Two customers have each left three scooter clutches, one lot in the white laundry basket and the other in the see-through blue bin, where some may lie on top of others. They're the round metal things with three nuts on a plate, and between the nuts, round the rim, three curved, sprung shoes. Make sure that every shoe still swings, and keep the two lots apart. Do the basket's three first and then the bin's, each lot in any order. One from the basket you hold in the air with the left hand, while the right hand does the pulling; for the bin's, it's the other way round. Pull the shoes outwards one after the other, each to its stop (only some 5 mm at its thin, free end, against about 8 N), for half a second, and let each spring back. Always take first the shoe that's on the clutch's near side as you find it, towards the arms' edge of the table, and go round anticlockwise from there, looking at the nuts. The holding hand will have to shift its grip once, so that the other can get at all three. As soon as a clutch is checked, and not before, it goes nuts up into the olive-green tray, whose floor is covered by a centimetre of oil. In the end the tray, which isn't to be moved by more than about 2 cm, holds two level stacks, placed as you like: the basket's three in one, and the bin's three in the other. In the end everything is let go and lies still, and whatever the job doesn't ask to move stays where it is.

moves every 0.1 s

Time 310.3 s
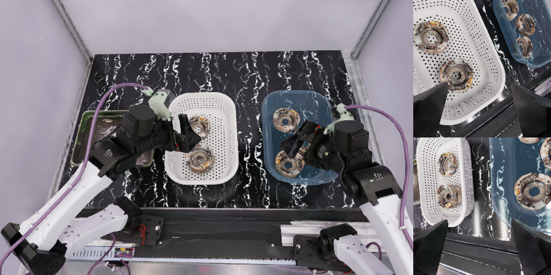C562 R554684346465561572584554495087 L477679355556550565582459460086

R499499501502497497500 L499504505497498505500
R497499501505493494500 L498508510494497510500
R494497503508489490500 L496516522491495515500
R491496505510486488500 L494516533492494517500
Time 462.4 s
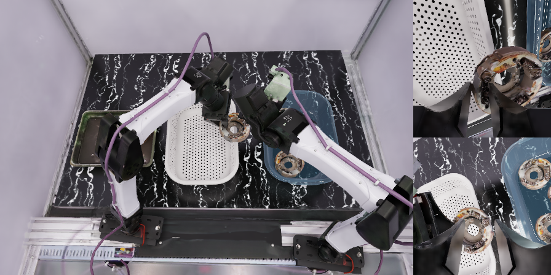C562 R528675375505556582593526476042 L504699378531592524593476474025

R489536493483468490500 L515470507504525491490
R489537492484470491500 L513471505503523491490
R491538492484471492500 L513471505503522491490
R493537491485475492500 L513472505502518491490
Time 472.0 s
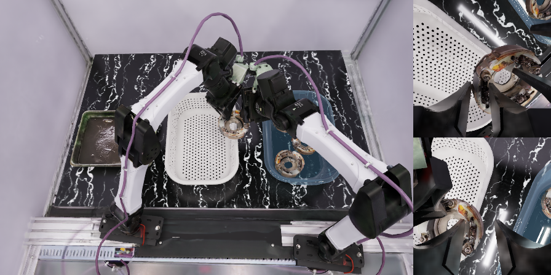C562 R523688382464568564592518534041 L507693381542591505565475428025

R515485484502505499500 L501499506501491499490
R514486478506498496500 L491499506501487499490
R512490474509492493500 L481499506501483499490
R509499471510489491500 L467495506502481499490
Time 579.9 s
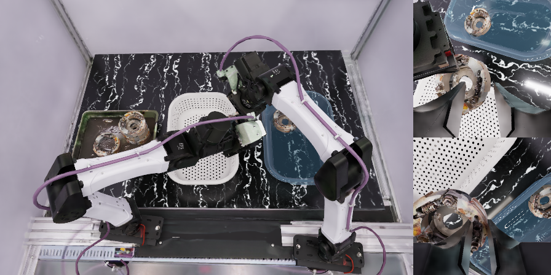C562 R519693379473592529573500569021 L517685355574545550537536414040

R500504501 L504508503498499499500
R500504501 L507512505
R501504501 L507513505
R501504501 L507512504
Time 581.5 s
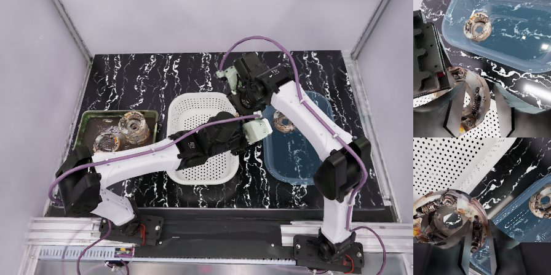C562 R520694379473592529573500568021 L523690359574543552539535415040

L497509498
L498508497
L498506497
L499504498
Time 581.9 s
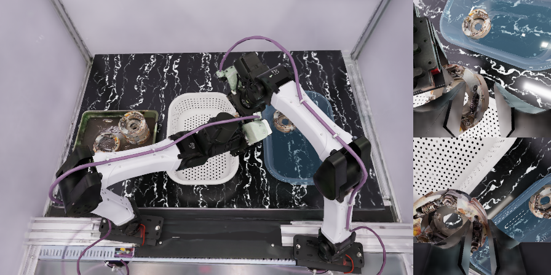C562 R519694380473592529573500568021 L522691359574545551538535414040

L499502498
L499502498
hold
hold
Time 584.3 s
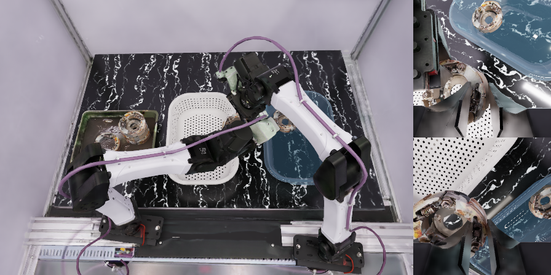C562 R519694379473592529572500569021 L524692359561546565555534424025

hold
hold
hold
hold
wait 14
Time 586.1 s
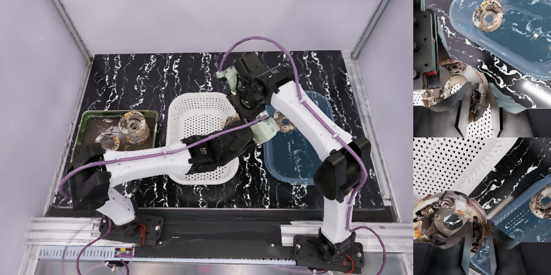C562 R519694379473592529572500569021 L524692359560546565555534424025

L498498500501506499490
L496499500501513499490
L494499500501519499517
L493499498501524499517
R500499499500497500490 L493494494501520499516
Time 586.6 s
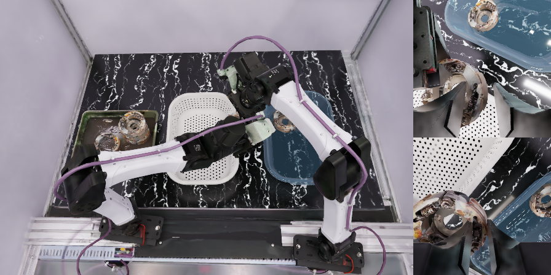C562 R519694380473591531576500566021 L522693360566548558546535418040

R501500497500495499490 L495488490501515498500
R502501496499496499490 L492477484501509496500
R502501496499496499490 L486471481499504496500
R503501496499499499490 L483474486495496494500
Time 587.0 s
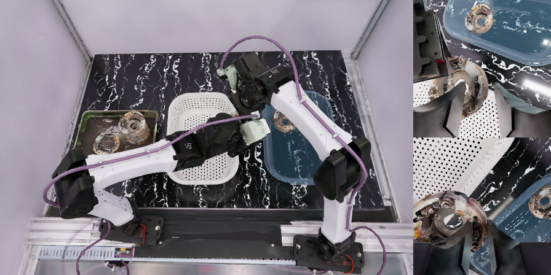C562 R519694381473591531575499566021 L519688356571546553541534415040

R503501497498502500490 L482478492491489492500
R504501498498505501490 L481483503487483489500
R506501499498508502490 L480484510486479488500
R508501500498510502490 L479482515485477486500
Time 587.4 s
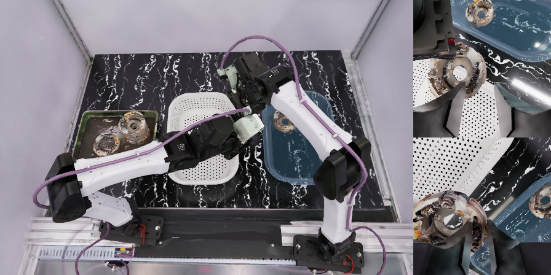C562 R520694381474591531576500565021 L515686355566549557553523419040

R509501501498511502490 L478479519486475485500
R509498503499511502490 L478480524486474485500
R509497504499512503490 L479484524485474485500
R509497504500512503490 L482489525485475486500
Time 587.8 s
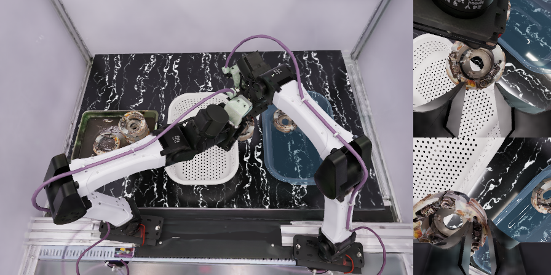C562 R522695381475592531581502559021 L510683361556550565573507432040

R509496504500512503490 L485494526485475486500
R507496503500510502490 L490497520488482490500
R506495502501509502490 L494503519489483492500
R505494502501509502490 L495504517489484493500
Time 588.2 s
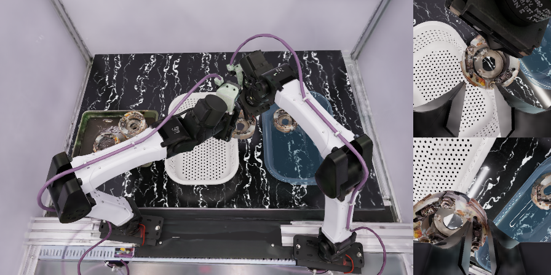C562 R523695382476592532585504553021 L508682367548554569584494446040

R506495503501509502490 L495502519490484492500
R505494502501507502490 L495500516493487493500
R506494502501507502490 L495500514493488494500
R505494502501507502490 L497499512494488494500
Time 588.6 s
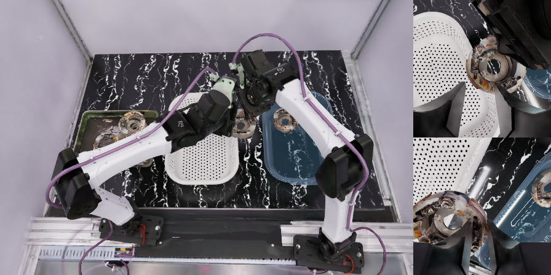C562 R524695383477592532587505550021 L507684370542558570589487457040

R504494502501508502490 L497499514493487493500
R504494502502508502490 L496501515493486494500
R504494502502508502490 L496501514493486494500
R504494502502508502490 L497500513493487494500
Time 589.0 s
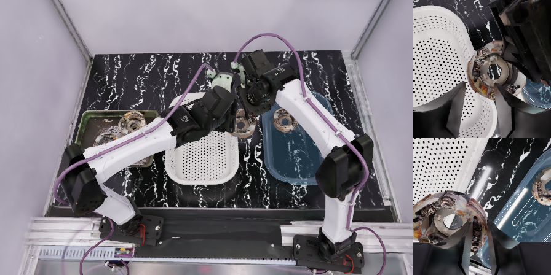C562 R524696383478592533589505546021 L508685372537561571593481468040

R504494502502506502490 L497500510495490495500
R504493502502505502490 L496498508497493496500
R504493501502504502490 L495497507498495497500
R503493501502504501490 L496496507499496498500
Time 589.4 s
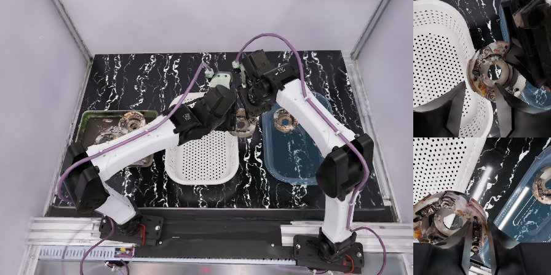C562 R525696383478592533590506544021 L508686373534563570594478474040

R502493501502503501490 L496496508500497498500
R501493501502502501490 L496496508500497498500
R500494500 L497497507
R500496500 L499497504
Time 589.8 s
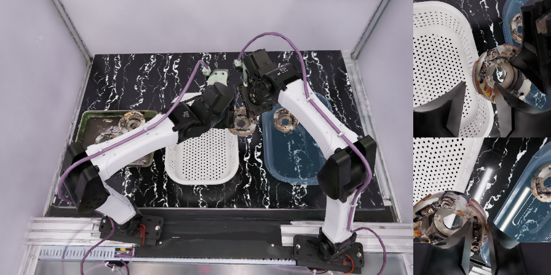C562 R525694383478591535591506542021 L506685375533562571594477477040

L501498501
hold
R500502501
R500502501
R500502501 L501500498500499500500
R500502501 L501499497500497500500
R500502501 L502503499
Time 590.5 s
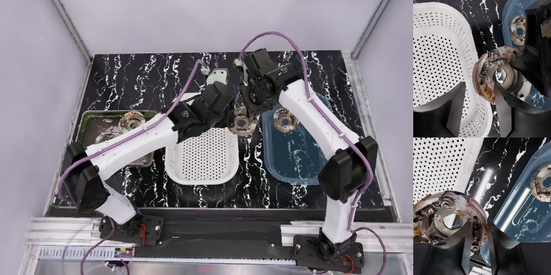C562 R526693383478591535591506541021 L506684375532562572595476478040

R499502501 L503507503
R499502501 L504511504
R499502501 L505513505
R499502501 L505511506
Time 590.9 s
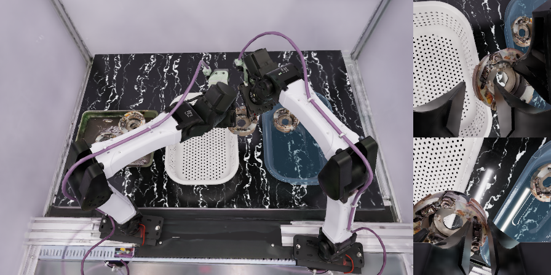C562 R526693383478591535591506541021 L507687376531563572595476480040

R499502501 L505511505
R499502501 L503512503
R499502501 L502514503
R499502501 L501515503
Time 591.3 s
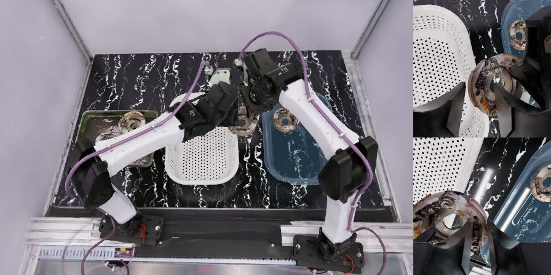C562 R526693383478591535591506541021 L509687378532561573595475480040

R499502501 L500518504
L499518502
R500502500 L498517500
L498514498
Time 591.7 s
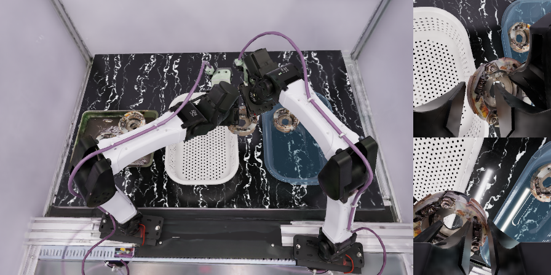C562 R526693383478591536591506541021 L510688379532561573595474480040

L497513497
L497514497499501502500
L497512497
L498506498
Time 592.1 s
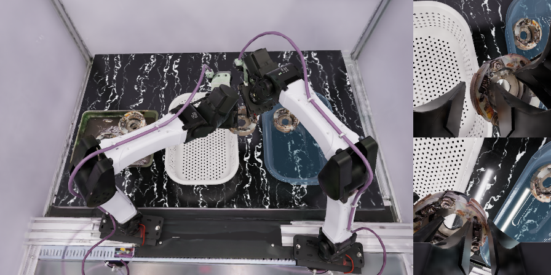C562 R526693383478591536591506541021 L509692379531562572595476481040

hold
L501498500
hold
hold
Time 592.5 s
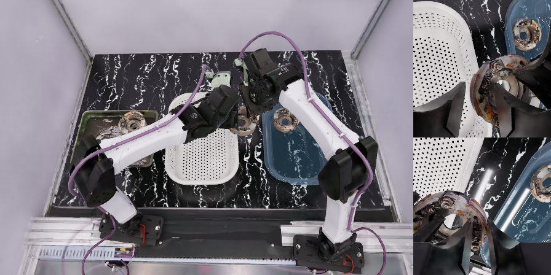C562 R526693383478591536591506542021 L509692379531562572595476480040

hold
L499500499500501500460
L499500499501500500460
L499500499501500500473
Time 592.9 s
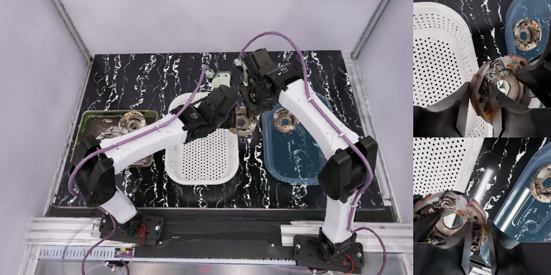C562 R526693383478591536591506542021 L509692379531561573595476480027

L499499498500500500473
R501506499498500499490 L501490500502500498473
R503511497497500497490 L503481501503499495490
R503511497497500497521 L503481501503499495490
R503510497497500497521 L503481501503499495490
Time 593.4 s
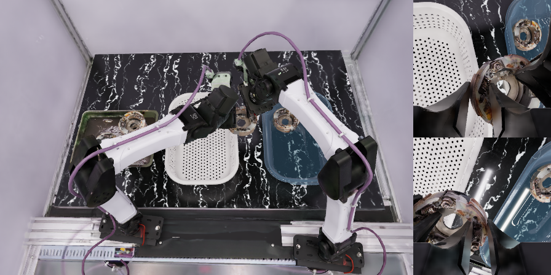C562 R525693384477590536591506542030 L508693379530563572595477480027

R504505498497500497520 L503481502503499495490
R509501495495500496500 L509473506506499491490
R514492493494503496500 L516464512508497486490
R519485492492505497500 L518462513509495485490
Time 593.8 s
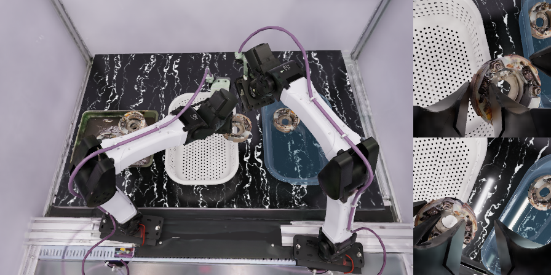C562 R524687387474587542591507542041 L506697376526568569597483480027

R521494485488513498500 L515463512509491485490
R520506478485519500500 L512465511508487485490
R516518469482524502500 L508468508507484487490
R514517464482527504500 L505472506506482488490
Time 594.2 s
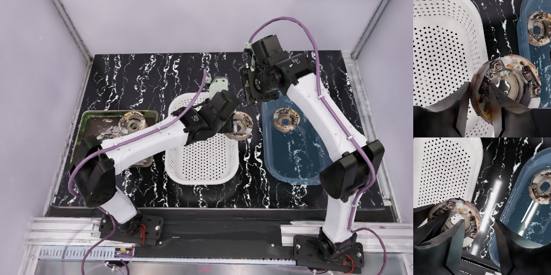C562 R526683386473586543595515528041 L506696377523566572597479488027

R513513462484528505500 L501476504505481490490
R510508464486529507500 L498480503505481492490
R507510467487529506500 L495483502504481494490
R505515473488527504500 L495484503504482495490
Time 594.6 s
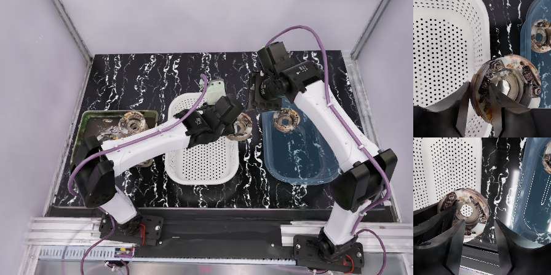C562 R527682379473586543596528503041 L505695374515566574597477500027

R503519477489523502500 L497484505504484495490
R502521479489521501500 L498485507505484495490
R503520481490521501500 L498487507505484496490
R503518482490521501500 L498490507505484497490
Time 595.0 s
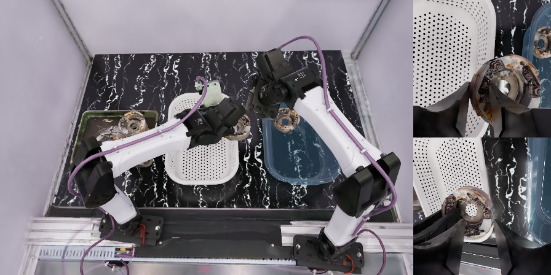C562 R525683376474586543592536484041 L503694373509566574596476510027

R505517483491516499500 L499491507505487498490
R505516485492515498500 L499493508504488499490
R506517486492515498500 L498494508504488500490
R508518486492512496500 L500492509505489500490
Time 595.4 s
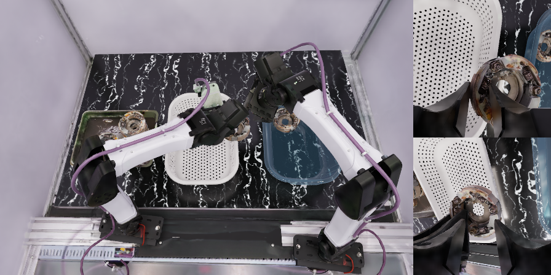C562 R524683375474586544587541472041 L503695373504568574596476517027

R509518486492508495500 L501491509506491499490
R511517487493505493500 L500490509506493499490
R511517486493504492500 L500490510506494500490
R512517486493503492500 L500490510507494500490
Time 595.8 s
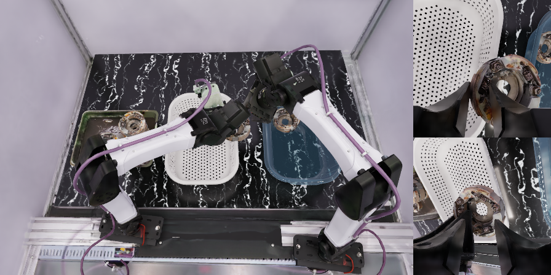C562 R523684376474586545585542468041 L503695373503568574595476519027

R512517486493503492500 L500489510507494500490
R511517486493502492500 L500490510506495500490
R510514487494501494500 L500492508505496500490
R507509490495501495500 L499495505504497500490
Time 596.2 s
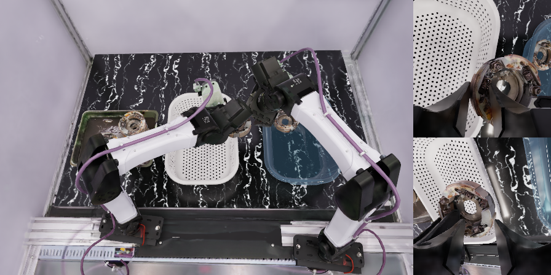C562 R525687373479588542586537465041 L503693374500564576594474521027

R505505493497500497500 L498499503
R502501497
hold
L500502500
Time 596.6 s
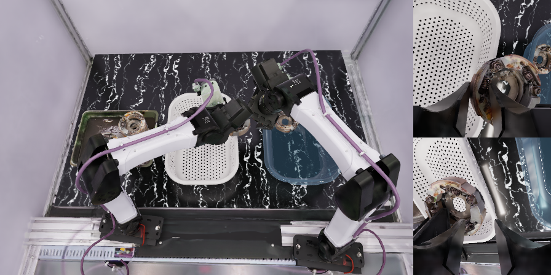C562 R526688372482590540587534464041 L503692375499563578594474522027

R499498501 L500502499
R499498501 L501502499
R499498501 L500502499
R499498501 L500502499
R499498501 L500502500
R499498501 L499503499
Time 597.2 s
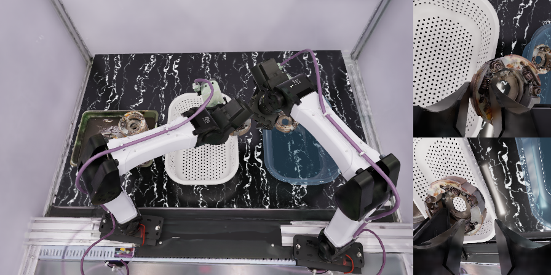C562 R526688372482590540587534464041 L503692375499563578594473522027

R499498501 L499503499
R499498501 L498503499
R499498501 L498503499
R499498501 L498503499
R499498501 L498503499
